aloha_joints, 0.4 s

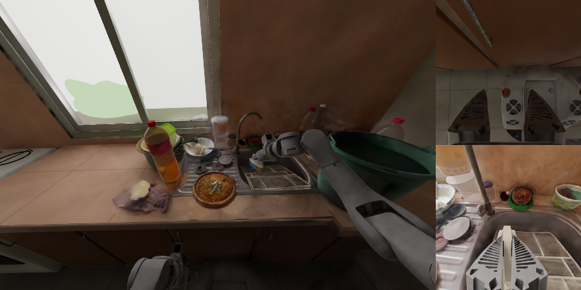R joints -24 -33 -16 -108 92 -70 -59, 656 -191 52, 66 10 -75, 12 -99 -2, 22. L joints 88 0 0 -123 0 75 1, 198 228 -303, 17 0 -98, 0 -100 0, 119. Base. Camera 50 28 556, 84 4 -55, 2 -100 -3
[1.535, -0.003, 0.004, -2.146, -0.004, 1.308, 0.014, 0.99, -0.422, -0.576, -0.273, -1.879, 1.600, -1.222, -1.033, 0.18, 0.000, 0.000, 0.000]

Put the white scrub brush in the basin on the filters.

[1.535, -0.003, 0.004, -2.146, -0.004, 1.308, 0.014, 0.99, -0.267, -0.580, -0.445, -1.639, 1.435, -1.110, -0.830, 0.07, 0.000, 0.000, 0.000]
